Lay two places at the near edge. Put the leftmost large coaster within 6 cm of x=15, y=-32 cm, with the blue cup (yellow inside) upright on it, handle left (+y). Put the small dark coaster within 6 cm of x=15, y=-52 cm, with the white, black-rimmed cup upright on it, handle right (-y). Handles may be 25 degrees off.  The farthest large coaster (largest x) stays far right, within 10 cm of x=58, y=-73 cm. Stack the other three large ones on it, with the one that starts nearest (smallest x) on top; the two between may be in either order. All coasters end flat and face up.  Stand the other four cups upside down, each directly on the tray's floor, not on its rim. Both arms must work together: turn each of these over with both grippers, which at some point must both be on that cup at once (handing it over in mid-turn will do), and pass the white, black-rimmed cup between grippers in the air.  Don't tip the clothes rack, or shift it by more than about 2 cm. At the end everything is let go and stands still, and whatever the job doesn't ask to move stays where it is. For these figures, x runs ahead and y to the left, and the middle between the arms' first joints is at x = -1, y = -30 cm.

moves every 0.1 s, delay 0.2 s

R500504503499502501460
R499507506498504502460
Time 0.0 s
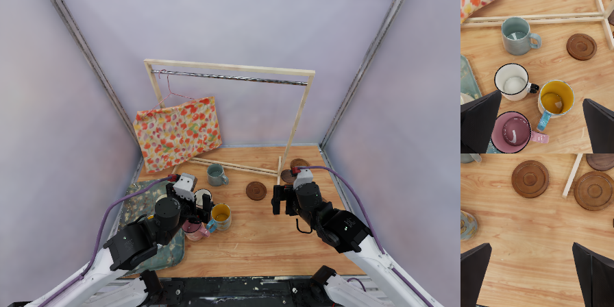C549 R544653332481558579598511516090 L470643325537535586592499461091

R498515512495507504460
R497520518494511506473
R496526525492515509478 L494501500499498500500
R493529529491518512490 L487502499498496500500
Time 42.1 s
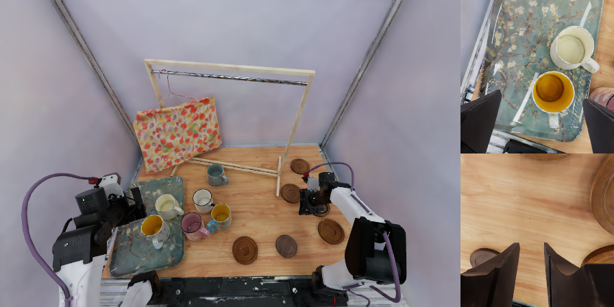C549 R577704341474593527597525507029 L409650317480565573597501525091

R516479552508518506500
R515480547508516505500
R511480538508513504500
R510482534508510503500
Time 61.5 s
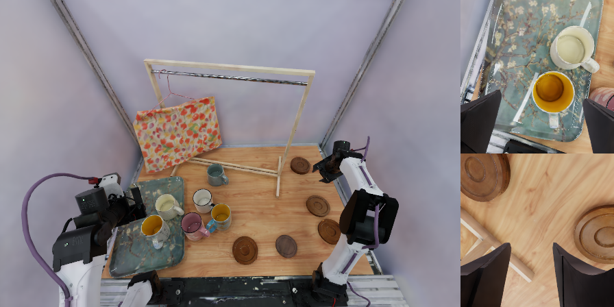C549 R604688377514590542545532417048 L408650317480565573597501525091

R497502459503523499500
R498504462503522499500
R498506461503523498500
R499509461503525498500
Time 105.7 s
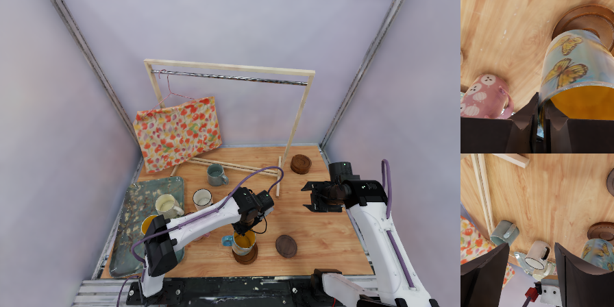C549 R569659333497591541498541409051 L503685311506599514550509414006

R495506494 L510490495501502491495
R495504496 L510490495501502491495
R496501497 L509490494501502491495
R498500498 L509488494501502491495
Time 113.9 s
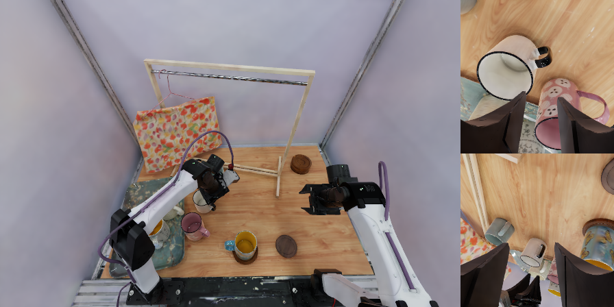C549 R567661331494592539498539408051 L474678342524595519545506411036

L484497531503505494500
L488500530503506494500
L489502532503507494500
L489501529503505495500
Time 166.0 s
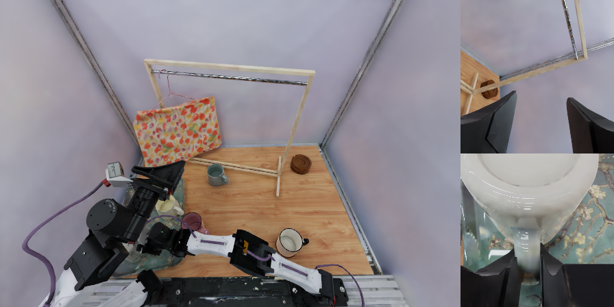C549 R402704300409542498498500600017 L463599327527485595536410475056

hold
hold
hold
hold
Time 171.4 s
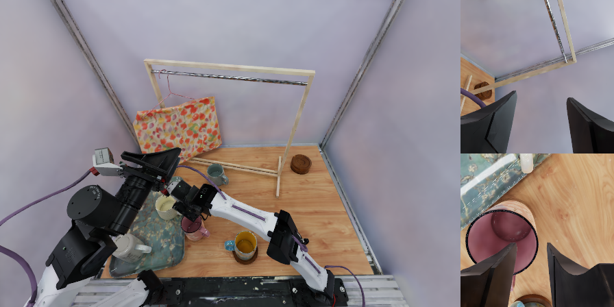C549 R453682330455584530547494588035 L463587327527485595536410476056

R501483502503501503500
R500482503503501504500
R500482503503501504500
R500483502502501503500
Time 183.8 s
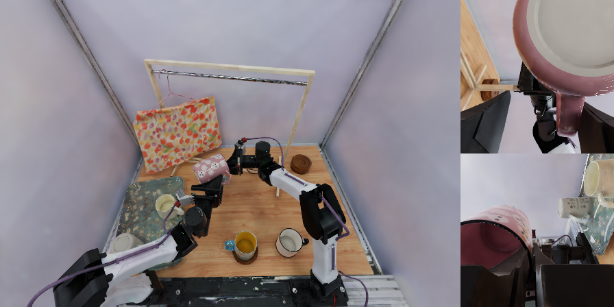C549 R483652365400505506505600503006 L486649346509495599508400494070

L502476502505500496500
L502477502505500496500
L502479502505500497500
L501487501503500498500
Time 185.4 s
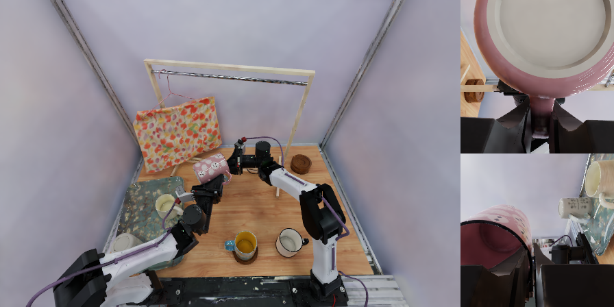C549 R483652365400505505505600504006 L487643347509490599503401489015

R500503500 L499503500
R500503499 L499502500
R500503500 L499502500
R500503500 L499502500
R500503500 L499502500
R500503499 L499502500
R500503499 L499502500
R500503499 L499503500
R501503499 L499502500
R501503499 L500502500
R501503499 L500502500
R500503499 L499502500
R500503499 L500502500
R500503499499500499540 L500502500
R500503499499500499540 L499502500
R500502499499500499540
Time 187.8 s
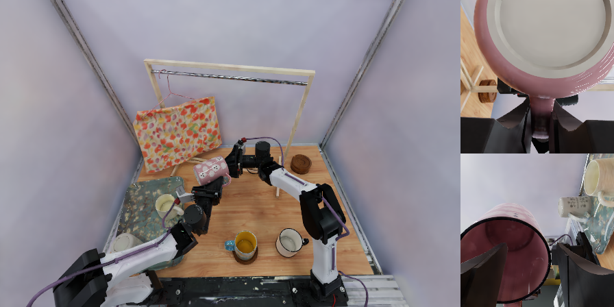C549 R483652365400505505506600503055 L486647347510493599508401492015

R512501507 L501493500
R517500510 L501495500
R524498510 L495497501500500502490
R527496509 L488501501499500504490
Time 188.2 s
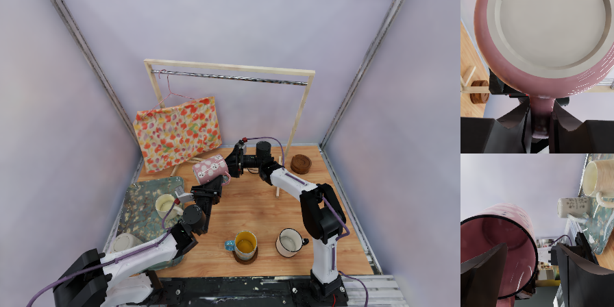C549 R484653366400506506506600503055 L486645347509491599505401490015

R522491499499500501500 L475507501497501509490
R517486489498500502500 L464513501495502514490
R509486485 L456522500493503519490
R504482485 L457536499490504523490
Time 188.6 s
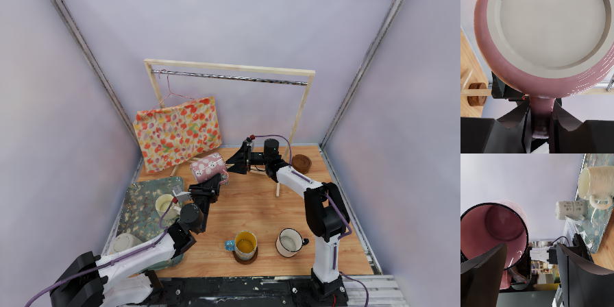C549 R492653370401505509505600504055 L484643348508490599504401490015

R501479491502499503500 L463550498486506527490
R501483493502499502500 L481551497486507524490
R500486493 L482552496486508524490
R500487494 L479550495486508523490
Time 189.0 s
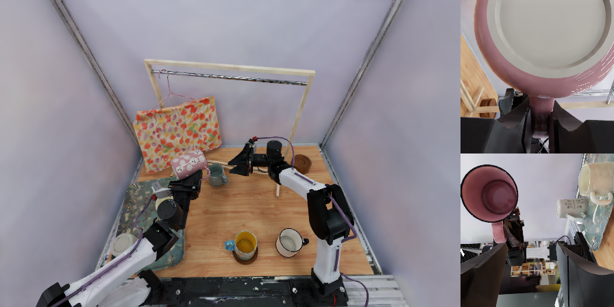C549 R494653369401505510505600502055 L465640350504492600515401492015

R500488494 L469549495486508524490
R500491495 L474541495489506519490
R500496497 L475539494489507519490
L477541494488508520490
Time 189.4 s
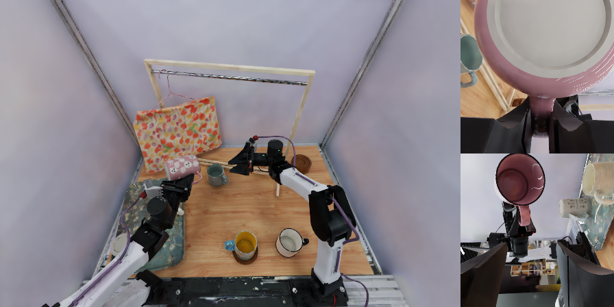C549 R494650368401504510504600503055 L455647350506502600530405500015

R499503500 L471544494487509522490
R499503500 L476537495490506517490
R499503501 L476533494490507517490
R499502501 L477531494491508517490
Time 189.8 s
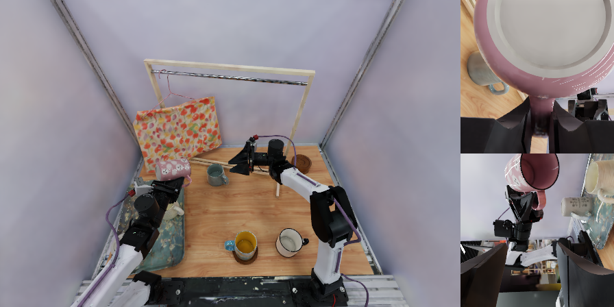C549 R495648367400504509504600503055 L444653351505511599543410508015

R499502501 L470531494490509519490
R499502501 L476524495493506515490
R499502501 L477522496493507515490
R499502501 L478521498493509516490
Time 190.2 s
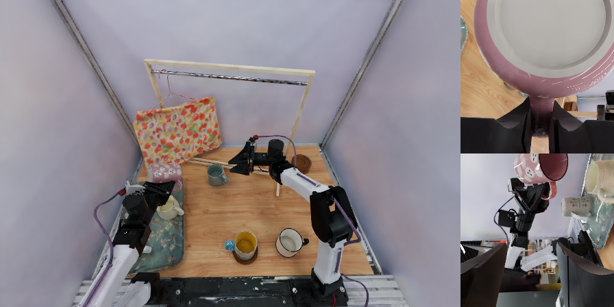C549 R495649367400504509504600503055 L433660350504521598554417515015

R499502501 L471522499492509518490
R499502501 L462521501492507520490
R500502501 L464520500492508520490
R500502501 L468518500493510520490
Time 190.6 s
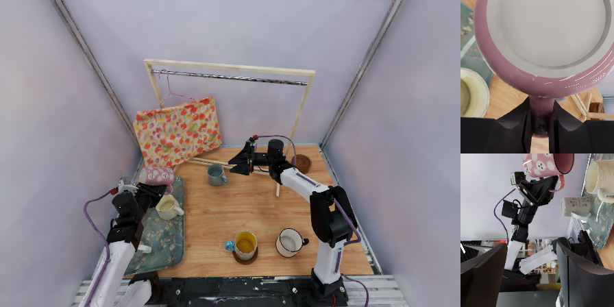C549 R494649367400504509504600503055 L425665350503528596563425520015

R500502501 L468520499492510520490
R500502501 L467521499492509520490
R500502501 L469521499492509519490
R500502501 L469523498492509520490
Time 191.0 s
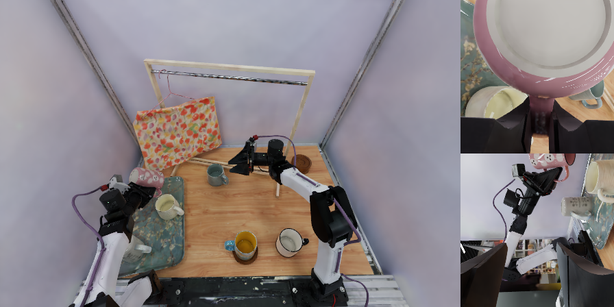C549 R494649367400504509504600503055 L410671350498537593576440525015

L469525498491509521490
L476522498493508518490
L476526498492508519490
L476529497491507521490
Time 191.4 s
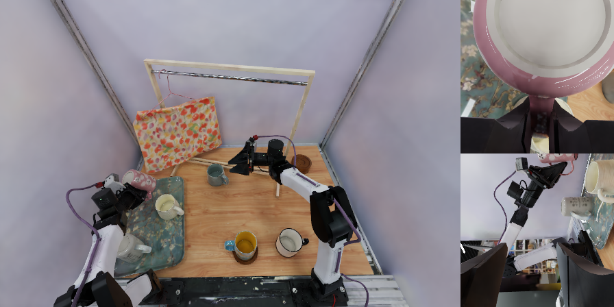C549 R494649367400504509504600503055 L399677350494544590585455528015

L480523498493506517490
L479526498493505519490
L478528498494504521490
L478533498494504522490
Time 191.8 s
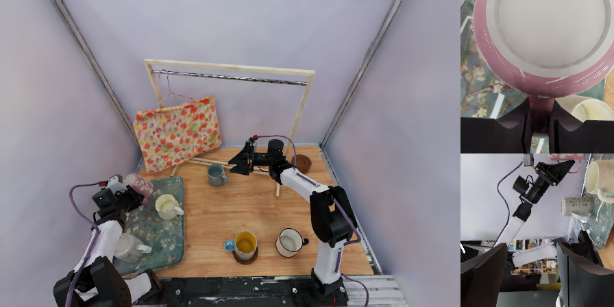C549 R494649367400504509504600503055 L393686349491551585592471527015

L481538496494503519490
L488536493494502514490
L493533492494502510490
L495527494496502508490
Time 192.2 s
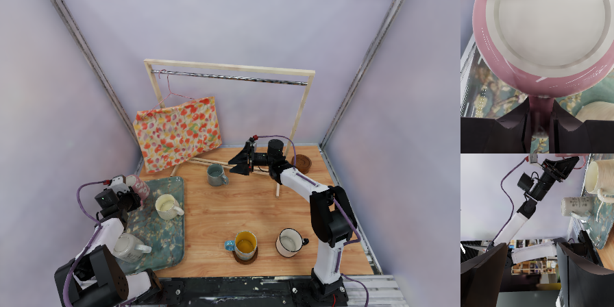C549 R494649367400504509504600503055 L386692350484553583596490525015

L496524495497502507490
L499521493497502505490
L501521492497502503490
L503520492498501501490
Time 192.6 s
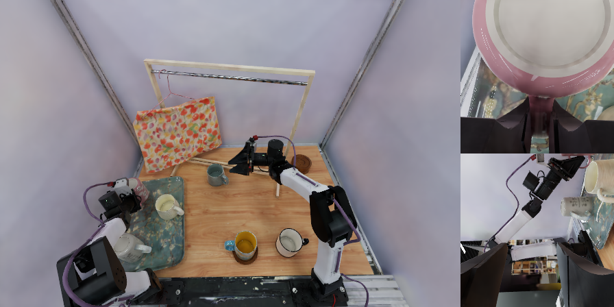C549 R494649367400504509504600502055 L383698350479555581597499525015

L503522493
L504523491497501500490
L505523491497501500490
L505522491497501500490
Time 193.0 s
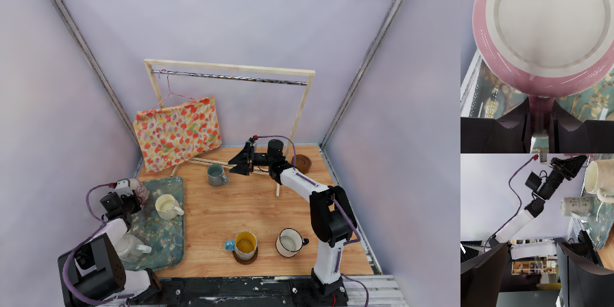C549 R494649367400504509504600502055 L382700350478554581597501525015

L505519492
L505516492497502500490
L505514491497502500490
L506514491497502500490
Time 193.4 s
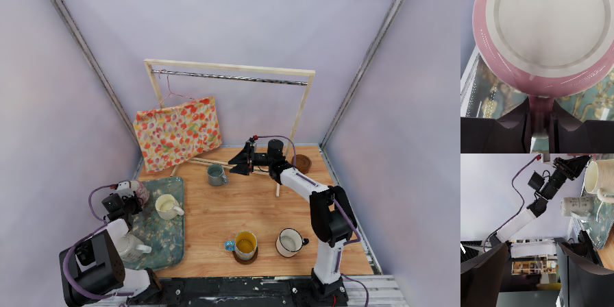C549 R494649367400504509504600502055 L382703350478554581597501526015

L506514491497502499490
L506514491497502499490
L506513491497502499490
L505509494
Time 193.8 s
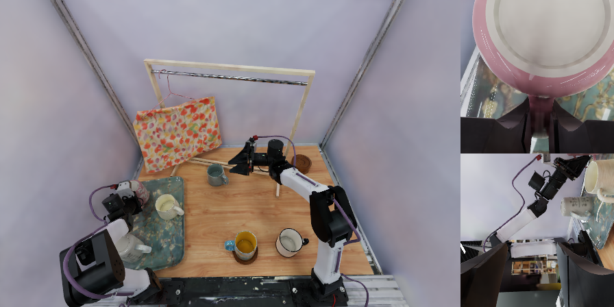C549 R494649367400504509504600502055 L382704349478554581597502525015

L503504498
L502501500
L502501500
L502501500
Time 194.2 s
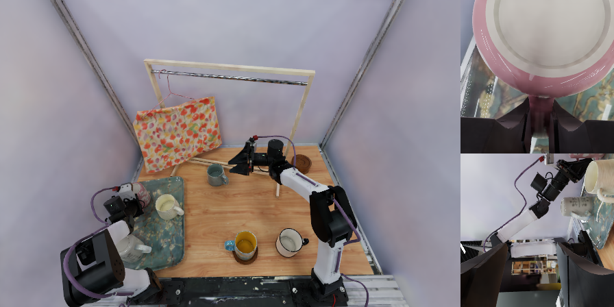C549 R494649367400504509504600502055 L383706348478556580597503524015

L502501500
L502501499
hold
hold
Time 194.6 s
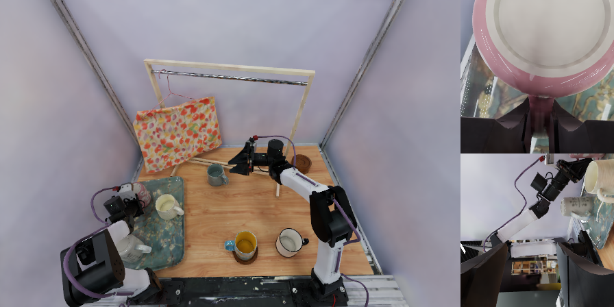C549 R494649367400504509504600502055 L383706348479556580597502524015

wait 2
L500501499500499500522
L500501499500499500522
L500501499500499499520
L502506495497499498500
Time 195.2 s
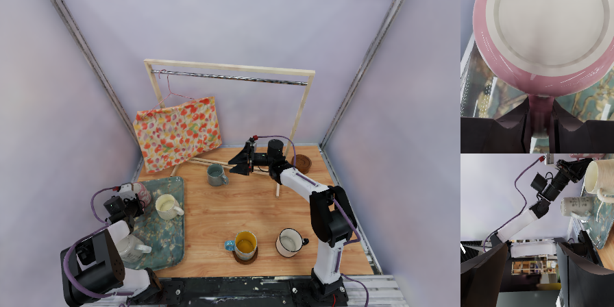C549 R494649367400504509504600502055 L383705348479555581597502523025

L502507494496499498500
L502507494496499498500
L502507494496499498500
L502507494496499498500
L501506495497499499500
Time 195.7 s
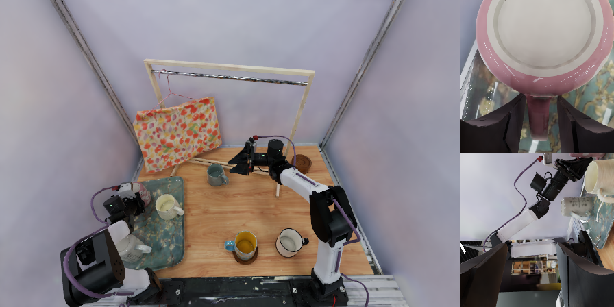C549 R494649367400504509504600502055 L383704349479553582597503523036

L497491501501499500500
L494475507504499502500
L495468505505499503500
L496461504505499503500
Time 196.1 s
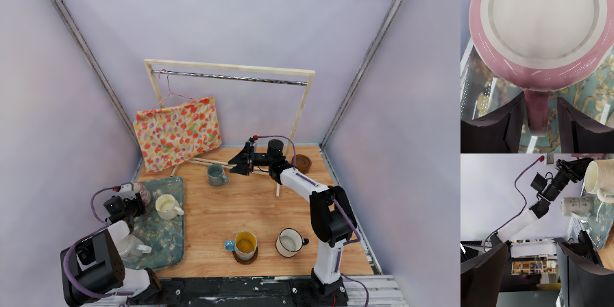C549 R494649367400504509504600502055 L384706348480556581597502523036

L497455499501500502500
L500452493495501501500
L507455490489502500500
L513461486484503499500
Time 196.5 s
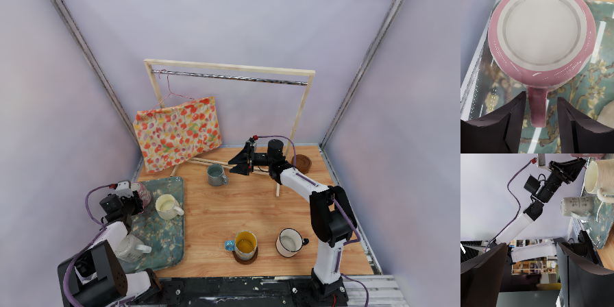C549 R494649367400504509504600502055 L384696347479554582597503523036

L522474484477504498500
L530484483471505498500
L537492486468505498500
L538501488467504498500
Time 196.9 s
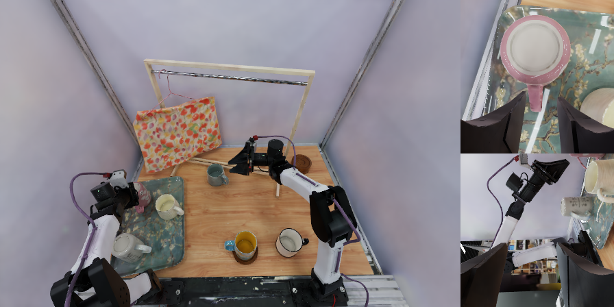C549 R494649367400504509504600502055 L387682347482562577598503520036

L526510487473501499500
L522514486475500499500
L518511487479499500500
L518506494482499500500
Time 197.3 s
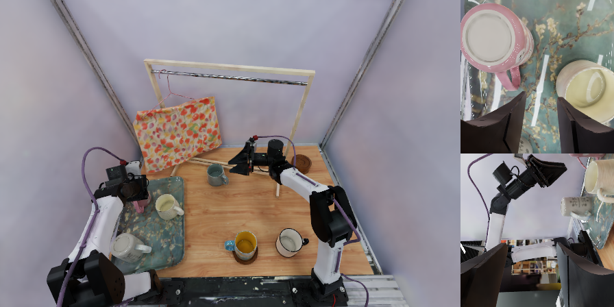C549 R494649367400504509504600502055 L400679347491579560599504510036

L514503498487499501500
L508505498490498501500
L503507498492498501500
L503508500494498501500
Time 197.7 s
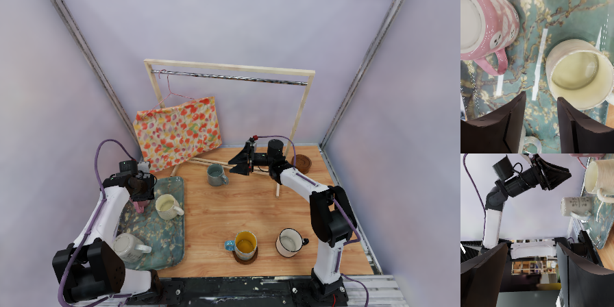C549 R494649367400504509504600502055 L405681346493588548600504507036

L504507503495499501500
L504506504496499502500
L503506504497499502500
L502506504497499502500
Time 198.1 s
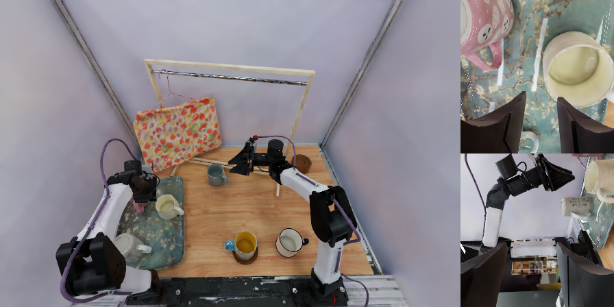C549 R494649367400504509504600502055 L407684344493591541600504508036

L501504504
L500503504
L499502504
L498501504
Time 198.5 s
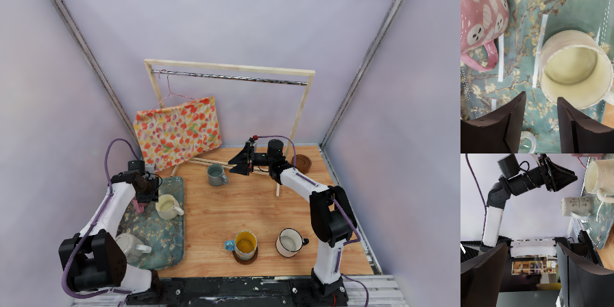C549 R494649367400504509504600502055 L409686345493592539600505507036

L498500504
L498500504
L499500504
L499498503
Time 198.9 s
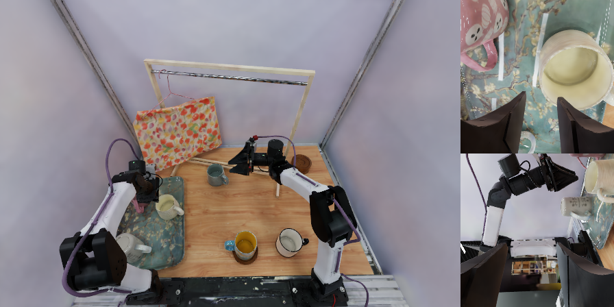C549 R494649367400504509504600502055 L409687345492592539600505508036

L499497502
L499498501
hold
hold
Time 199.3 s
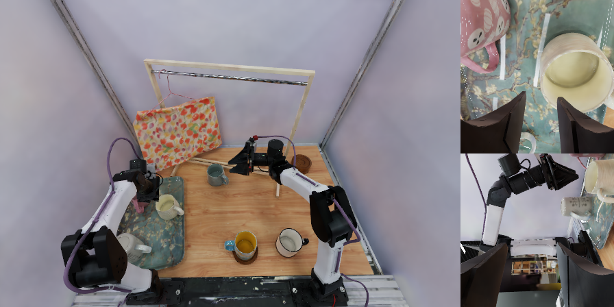C549 R494649367400504509504600502055 L408686346491592539599506508036

L500501498
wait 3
L499509499
L499517499499498499500
L498525499
L499531499499498499500
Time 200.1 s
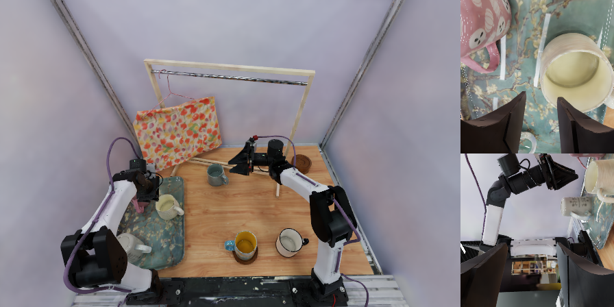C549 R494649367400504509504600502055 L408686346491592539599506508036

L499531499
L499523501501498500500
L498518502
L498516502
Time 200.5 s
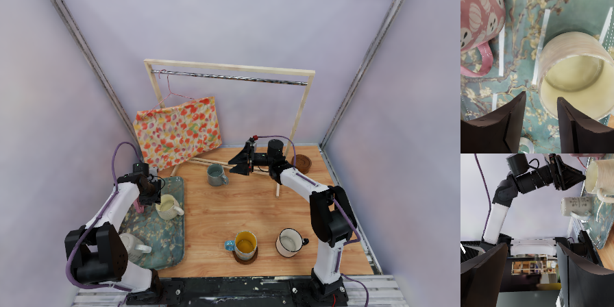C549 R494649367400504509504600502055 L409692345491593536599506509036

L498517501
L498517500
L499517499
L499517499
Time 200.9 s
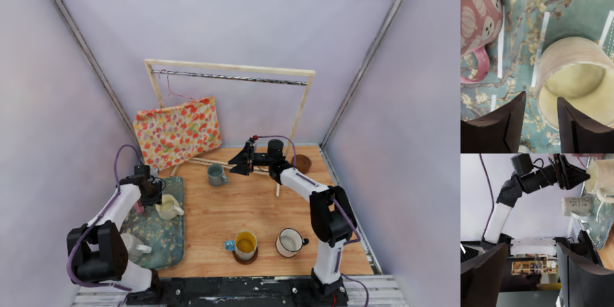C549 R494649367400504509504600502055 L409696346491592538599506510036

L499515499
L499513499
L499510498
L499508497
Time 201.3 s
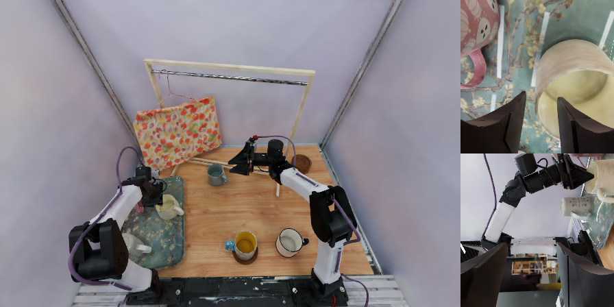C549 R494649367400504509504600502055 L408699346491592538599506510036

L499508497
L499508497
L499506497
L499503499
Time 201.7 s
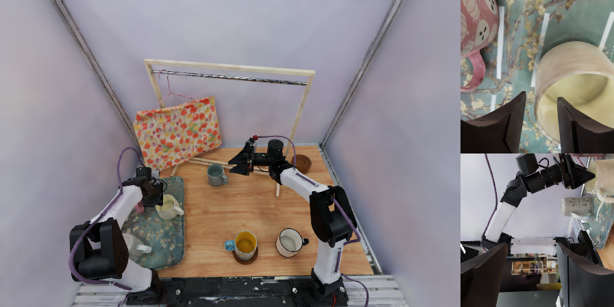C549 R494649367400504509504600502055 L408700346491592538599506510036

hold
hold
hold
hold
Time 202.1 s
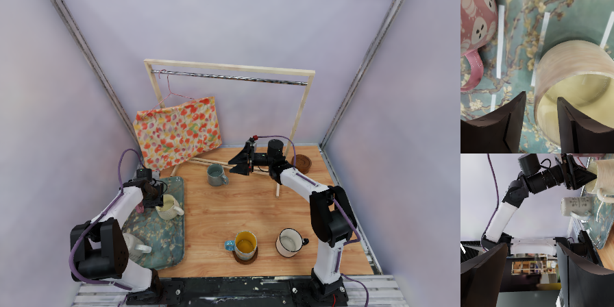C549 R494649367400504509504600502055 L408701346491592538599506510036

hold
R500500500500500500514 L499500499500500500464
R500500500500500500514 L499500499500500500464
R500500500500500500510 L500500499500500500478
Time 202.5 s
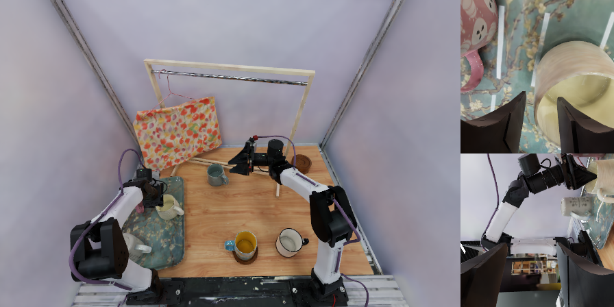C549 R494649367400504509504600502058 L408701346491592538599506510030

L503500500
L503500500
L503500500
L503500500
